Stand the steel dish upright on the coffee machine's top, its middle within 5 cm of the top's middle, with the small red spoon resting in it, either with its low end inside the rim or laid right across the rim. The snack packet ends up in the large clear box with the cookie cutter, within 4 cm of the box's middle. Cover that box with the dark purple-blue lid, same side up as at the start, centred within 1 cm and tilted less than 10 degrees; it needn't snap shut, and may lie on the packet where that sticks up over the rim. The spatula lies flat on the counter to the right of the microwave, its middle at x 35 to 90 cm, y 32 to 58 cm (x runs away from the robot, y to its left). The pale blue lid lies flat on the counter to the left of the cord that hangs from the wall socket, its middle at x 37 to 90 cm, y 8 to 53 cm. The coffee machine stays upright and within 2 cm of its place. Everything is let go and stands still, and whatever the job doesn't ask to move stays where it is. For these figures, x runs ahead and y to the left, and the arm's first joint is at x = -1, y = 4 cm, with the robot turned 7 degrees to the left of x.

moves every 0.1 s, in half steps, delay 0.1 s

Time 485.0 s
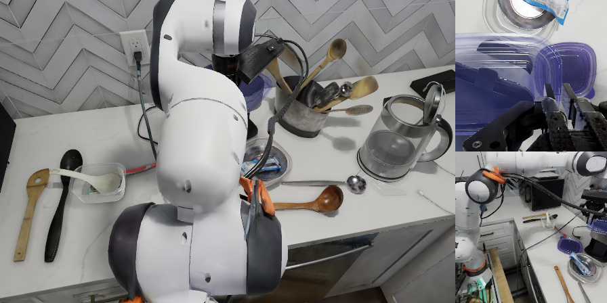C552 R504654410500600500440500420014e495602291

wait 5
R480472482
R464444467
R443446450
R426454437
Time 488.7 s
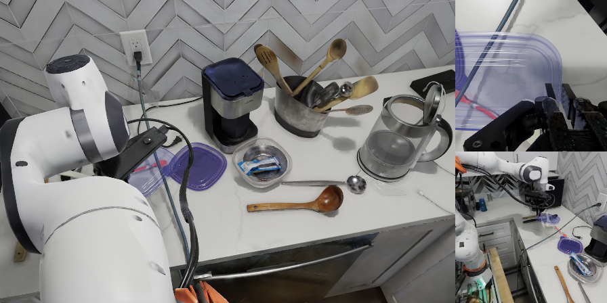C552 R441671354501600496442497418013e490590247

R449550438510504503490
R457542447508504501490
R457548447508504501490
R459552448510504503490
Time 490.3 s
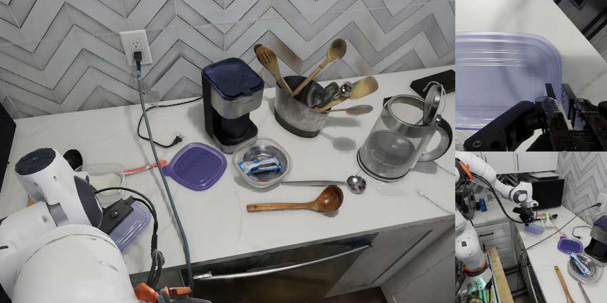C552 R421706334501600497442498418013e486590248

R501540494506502501490
R501534494507502500490
R502530496507502500490
R502526496507502500490
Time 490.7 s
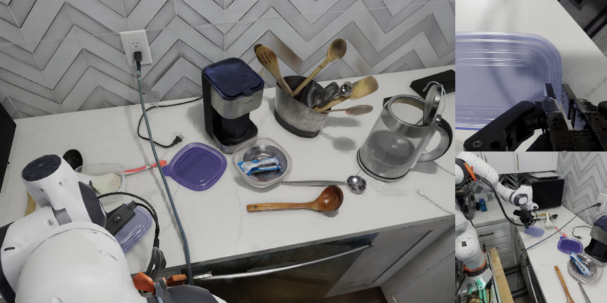C552 R421711333500600496442497419013e485590251

R503526498507502500490
R503526498508502501490
R504522499510502500490
R505516497509502499490
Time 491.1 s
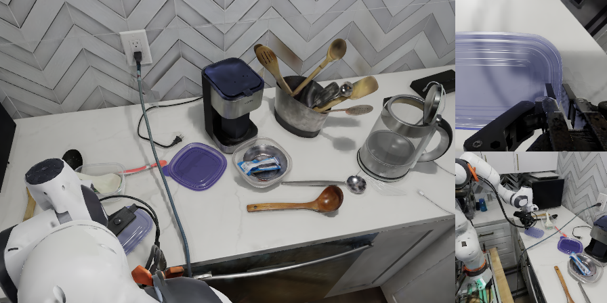C552 R420714333500600496442497419013e484591253

R505510497509502499490
R505508497509500499490
R508508497509500499490
R508508497509500499490
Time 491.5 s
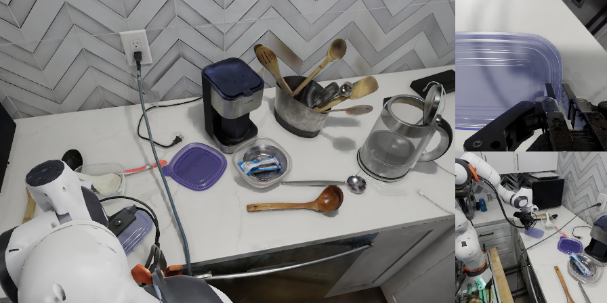C552 R420715333500600497441497419013e484591253

R508506497507500500490
R507504495
R508500494
R508500494
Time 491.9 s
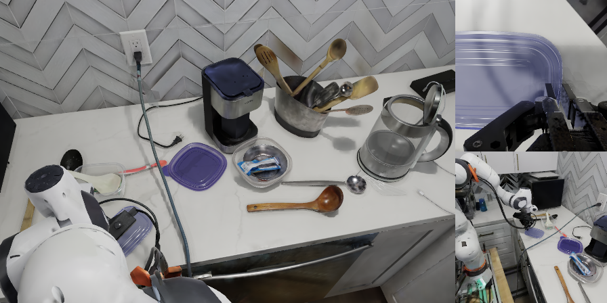C552 R420716334499600500441499419013e484591253

R507500495
hold
hold
hold
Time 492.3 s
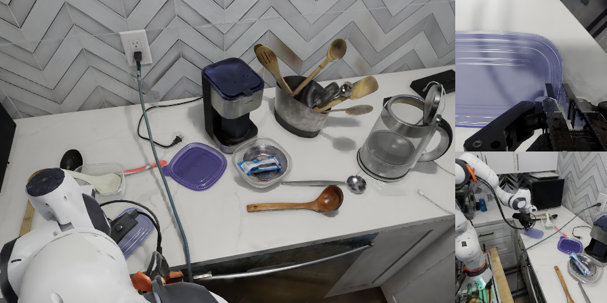C552 R421716333500600500441500419013e484591251

R497498502
R497498502
R497498502
R497498502
R497498502
R497498502
R497498502
R497498502
R498498504
R498498504
R498498504
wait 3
R500500500499500498517
R502502499499500498517
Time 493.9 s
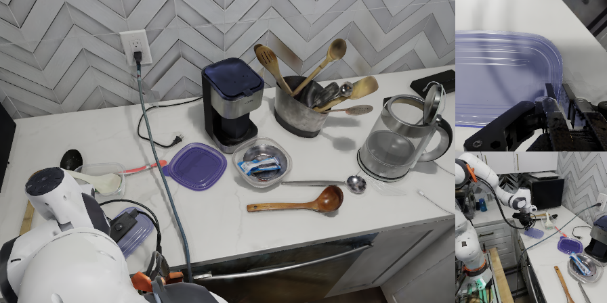C552 R421716333499600501441500419013e485591251

R502502499499500498517
R500502497497500500509
hold
hold
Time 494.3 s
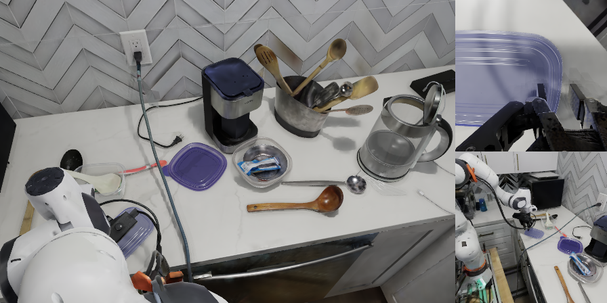C552 R421716333500600501441500419030e484591251

hold
hold
hold
hold
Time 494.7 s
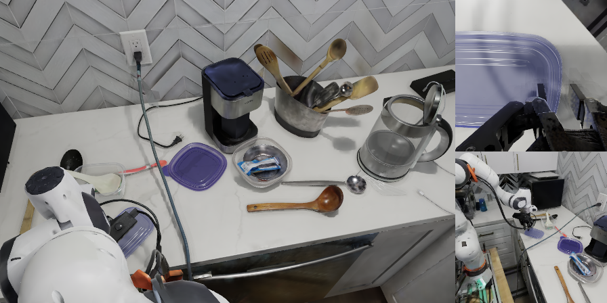C552 R421716333500600500441500419030e485591251

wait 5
R504462495
R507424490
R519380489503498500500
R531350488505496504500
R558346498509488506500
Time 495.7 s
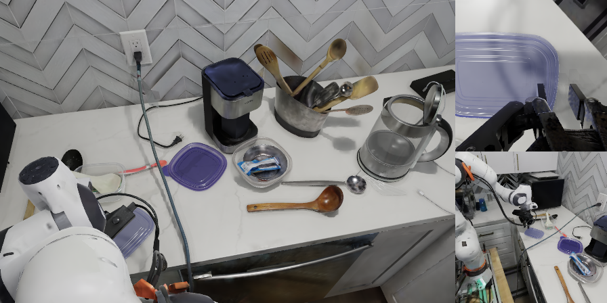C552 R422707333501600499441500419030e487590247

R580356509512482506500
R593394520515480507500
R593430527515478507500
R592458530515476504500
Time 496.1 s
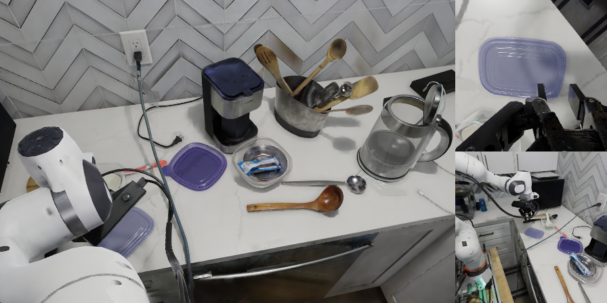C552 R432686336498600504447502415030e494591234

R574484521511482502500
R577494526513482498500
R582498533516480498500
R592498540519476499500
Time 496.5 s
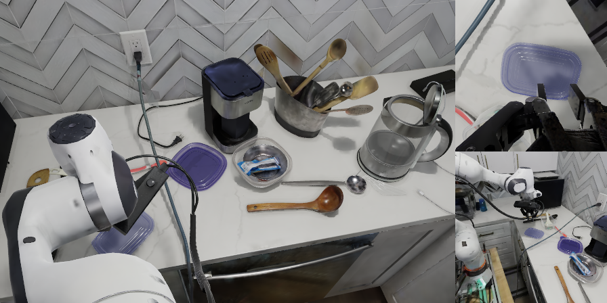C552 R442681340495600507455504411030e498592230

R576500535517482500500
R579498535520480501500
R581496538522480499500
R589496542524476500500
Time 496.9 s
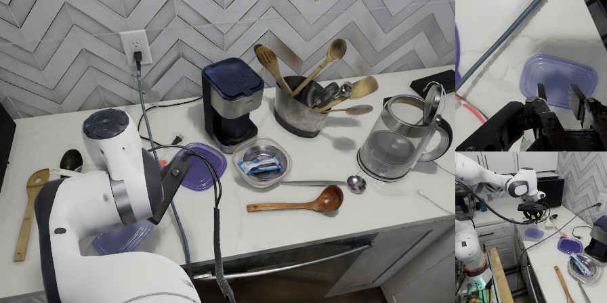C552 R453680346493599512463508407030e500592228

R573498534519482499500
R575498533520480498500
R577496536520480498500
R586496542523476498500
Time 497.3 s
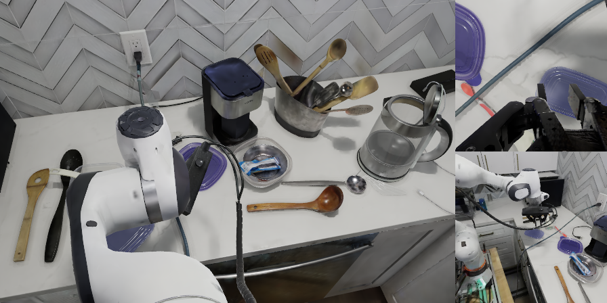C552 R462679351491598516470513405030e503593227

R572496532520482498500
R575498533520482498500
R576500532522480497500
R587500536524476495500
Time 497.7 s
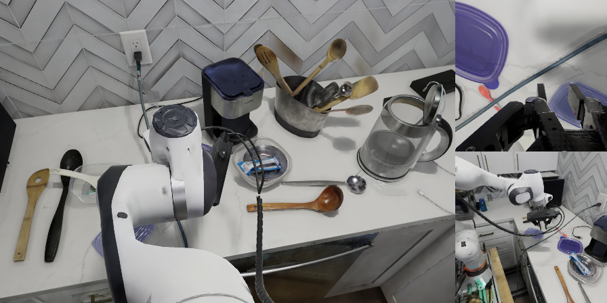C552 R474678358488597523480520404030e505593227

R571502528519480496500
R575504526519480496500
R576504527522480497500
R585506530524478495500
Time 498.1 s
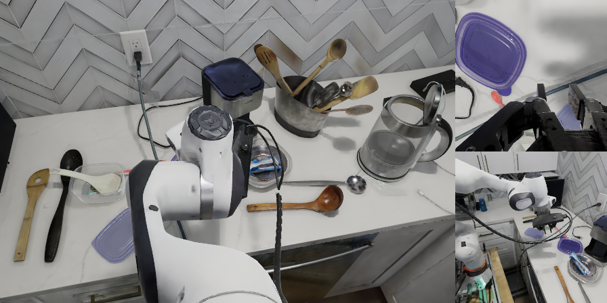C552 R486678363486595528489527404030e508593227

R568506523521482495500
R568510523521480495500
R569512525523478494500
R578514528523476494500
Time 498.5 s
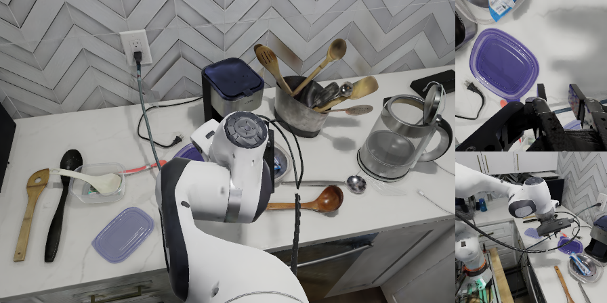C552 R498679366484593534497534406030e510594227

R564514521520482493500
R565516520520482493495
R567518521521480492495
R578522523524478493500
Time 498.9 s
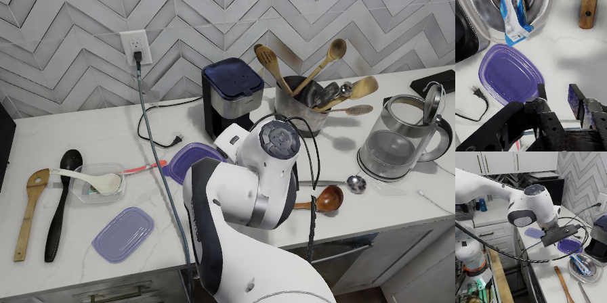C552 R510680369482590540506541409027e514595228

R562520518520482493500
R563522517520482493500
R563522517521480495500
R570522519523480494500
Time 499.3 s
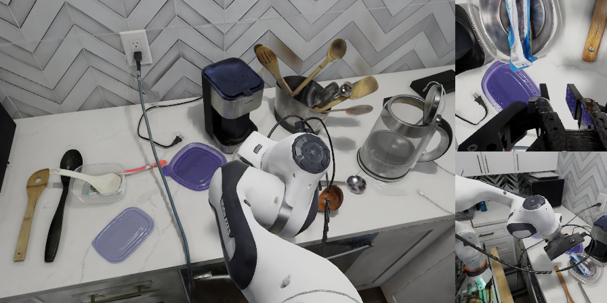C552 R521684371481587545515547413025e519596229

R559518517521484495500
R552512517519486496500
R542506517518488497500
R536502516518488497500
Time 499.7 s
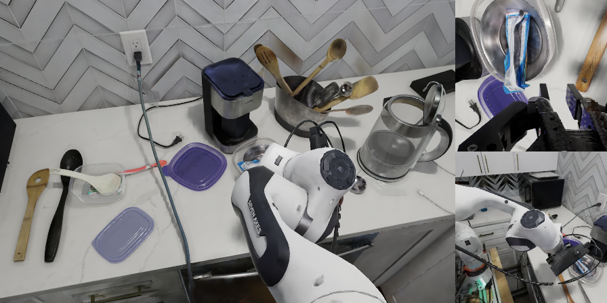C552 R532688372479585548523552418025e524597231

R530498515516490498500
R524496513514492500500
R516494513514492500500
R512494514514494500500
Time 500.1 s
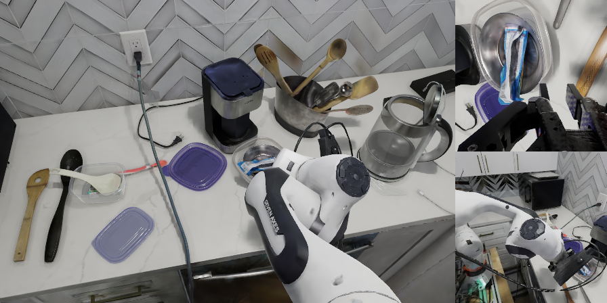C552 R538690373479584550527555421025e527598232

R512492514513494501500
R511492512513494501500
R511492512513496501500
R506492513513496501500
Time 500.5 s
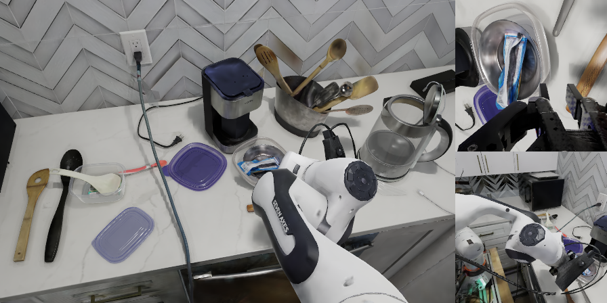C552 R540691373478583552530556423025e529599232

R501490512511498502500
R496488512510498500500
R495486511510498500500
R495488511510498500500
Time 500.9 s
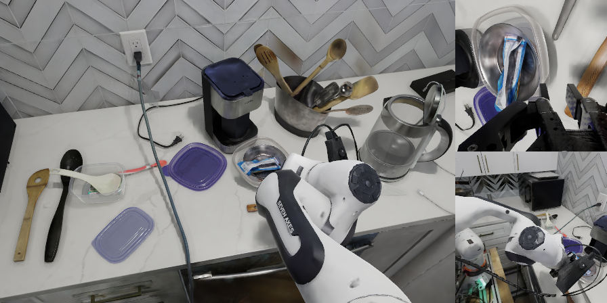C552 R542692373478582552530557424025e530600232

R495488511508498501500
R493490507507500503500
R495494503
R496498501
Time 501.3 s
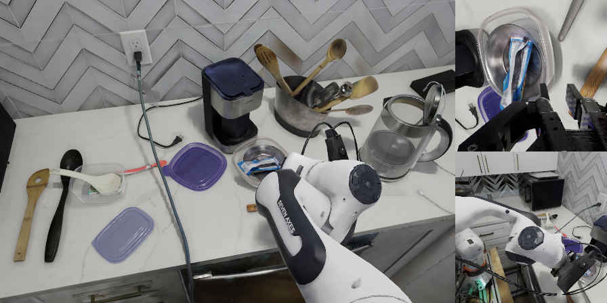C552 R542690374477581555531559426025e531600232

R496502498
R496504498
R498504497
R498504497
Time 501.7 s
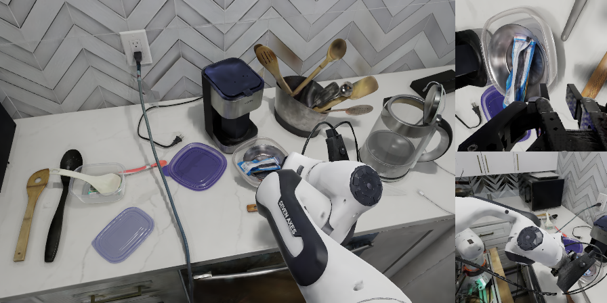C552 R541690375477580556530560426025e531600231

hold
hold
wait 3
R499518516
R495534528
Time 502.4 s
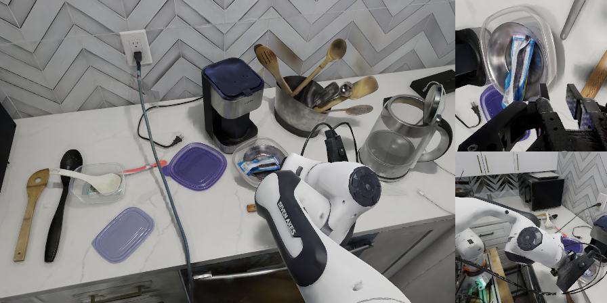C552 R541690374477580555530560426025e531600231

R492546537
R494540533
R498534531
R502526528
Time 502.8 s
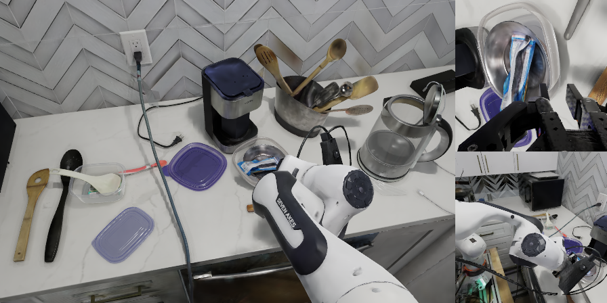C552 R539696378475579556529562427025e535601236

R507522527
R508518526e507500537
R508514526e506500533
R509512523
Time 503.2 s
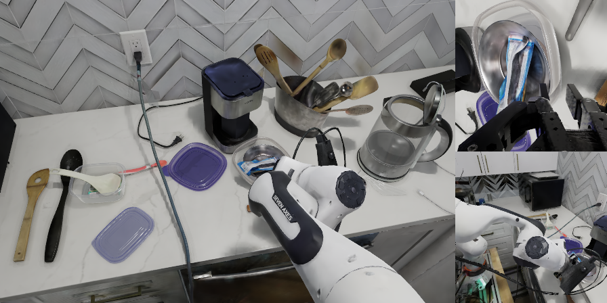C552 R538700380475579556529561427025e536602241

R509510523498500494500
R509510523498500494500
R511506519498500494500
R512500516498500494500
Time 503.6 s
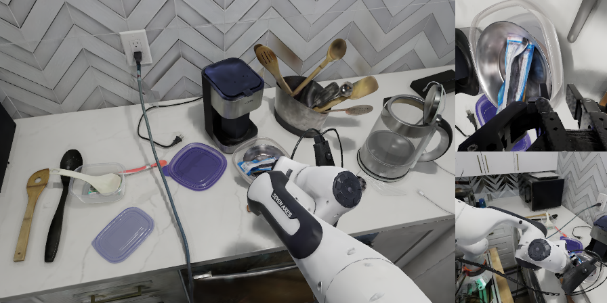C552 R537703382474579556528562427025e538602244

R514496512497500492500
R515494511499500491500
R514494510499500491500
R514494510497500492500
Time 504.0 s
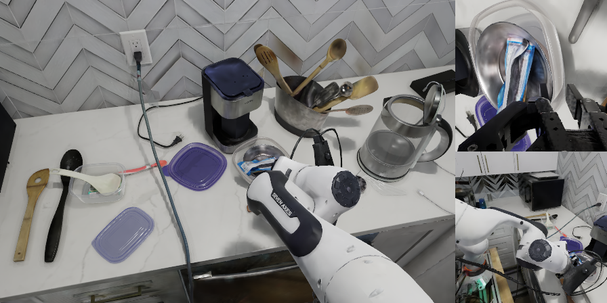C552 R537703383475579556529562427025e538602245

R510496507498500494500
R506498505
hold
hold
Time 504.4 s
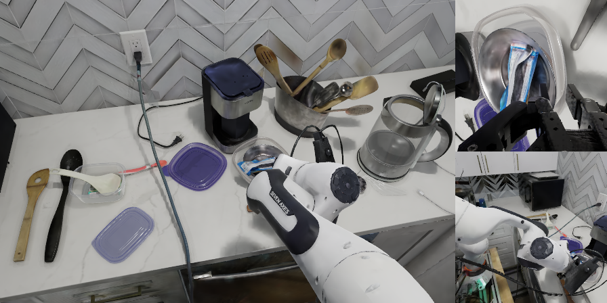C552 R538702384477579556531561427025e537602245

hold
hold
hold
hold
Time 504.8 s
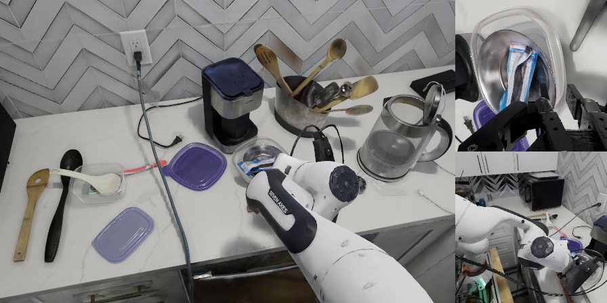C552 R539703384478580556531560426025e536601246

R497500500500500503475
R497500500500498503475
R497500500500498503477
R497498500501498502487
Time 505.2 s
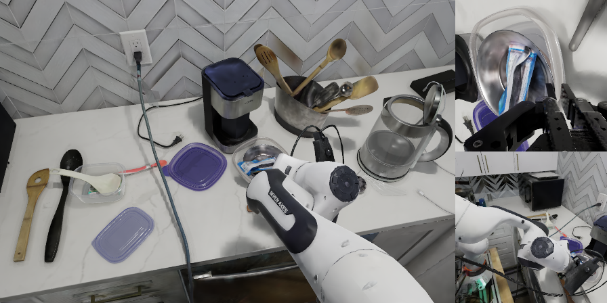C552 R539703384478580556531560426008e537602246

hold
hold
hold
hold
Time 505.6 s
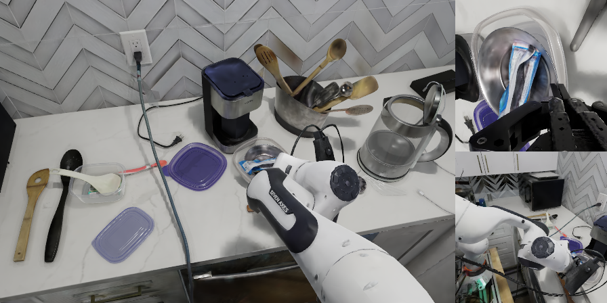C552 R539702384477580556531560426003e537602246

hold
hold
hold
hold
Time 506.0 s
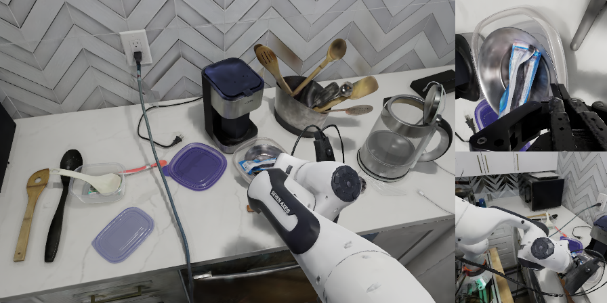C552 R539702384477580556530560426003e537602246

hold
hold
hold
R499462498501502502497
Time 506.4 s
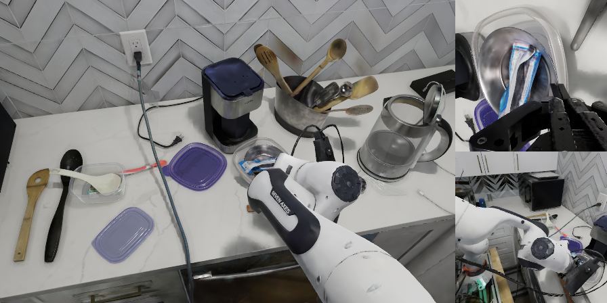C552 R539702384477580556531561427003e537602245

R497422500504504502497
R493376497503516500497
R493346500503528500497
R487336499500542500498
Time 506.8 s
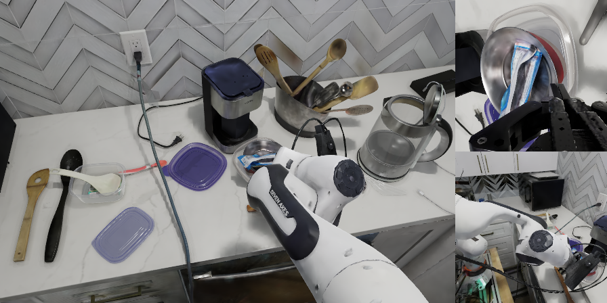C552 R538695384476579557530562427002e535601241

R482340498496550498498
R480346499494556499498
R480354502494560499498
R477368516496562501498
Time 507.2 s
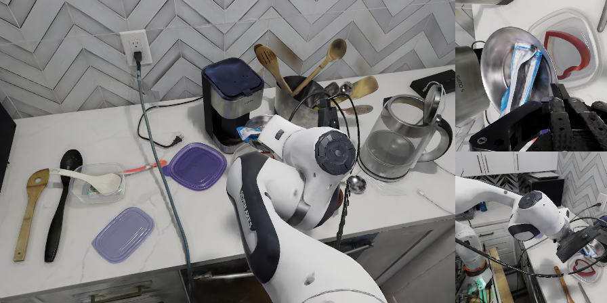C552 R534669383488578562515563424002e521596230

R472382530496562501498
R461410549497560502498
R457436567495556503498
R464464570495546503498
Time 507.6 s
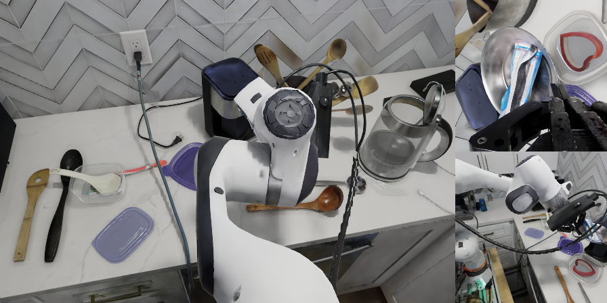C552 R528647384507578562491563423002e507593227

R464484584494544502498
R461494594496544501498
R457498599496544501498
R449502607497542502498
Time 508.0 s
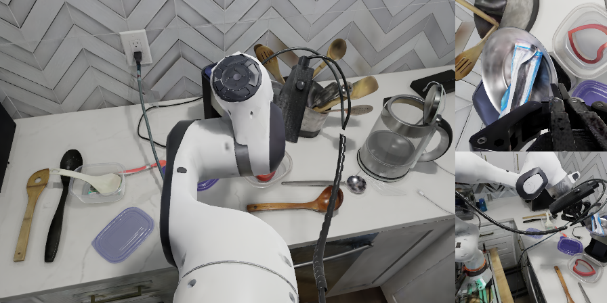C552 R522643390518579559477561425002e500591234

R447502611498542501498
R445504613498542501498
R443504614500544500498
R442506615503542500498
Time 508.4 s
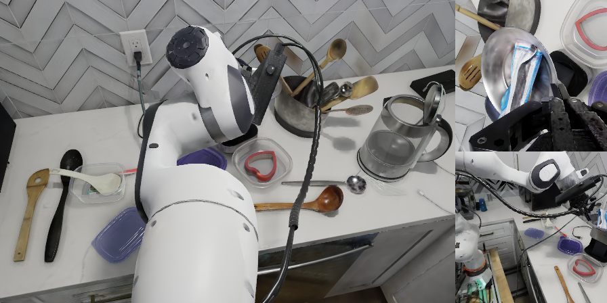C552 R513642402531579553462561430002e495590249

R441506618504542499498
R455508596503530500498
R458518589504526502498
R459526581502522503498
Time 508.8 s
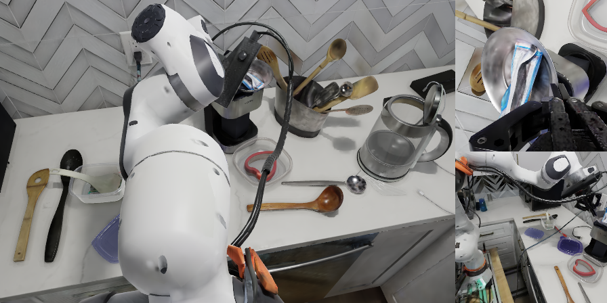C552 R508641412540578548452562438002e492591261

R459530573501520502498
R459528563501516502498
R462532557501512502498
R467532550501508502498
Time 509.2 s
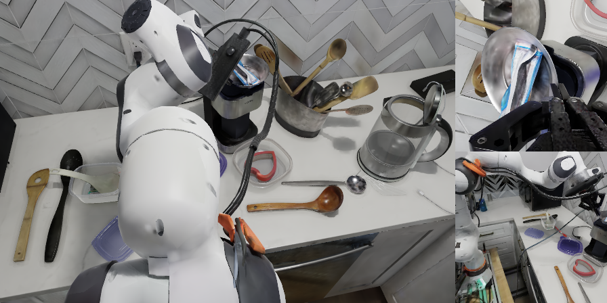C552 R504643420544578545446563444002e491594271

R470534544501506502498
R472532540501506502498
R472532537501506502498
R471532535
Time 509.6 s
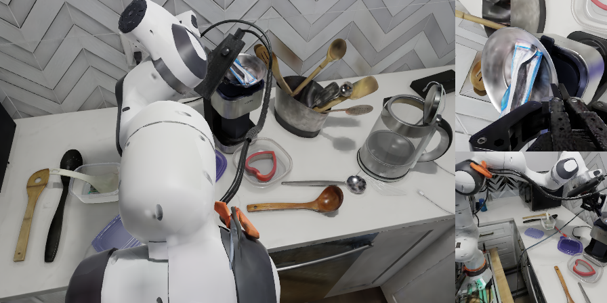C552 R503645423546577544445563446002e490595275

R471532535
R471530532
R474526528
R476524525
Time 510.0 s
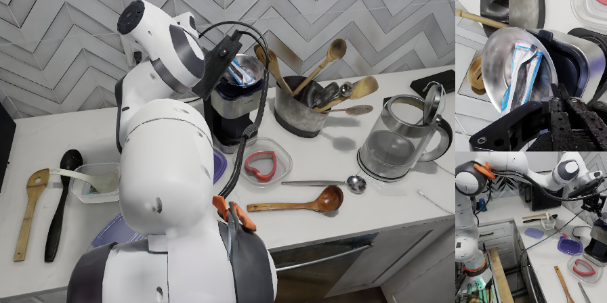C552 R502647425546577544445564446002e490596277

R477522523
R479520522
R478520521
R478520521
R481520518
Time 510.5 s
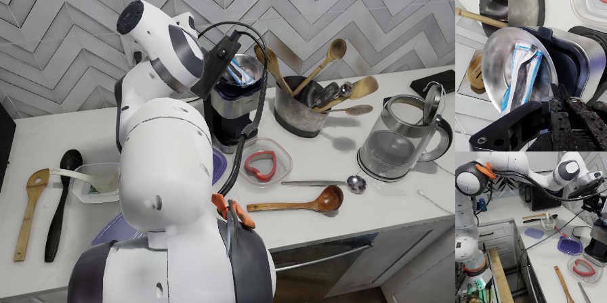C552 R501647426546577544444564447002e489596278

R486514515
R494506509
hold
R502496499
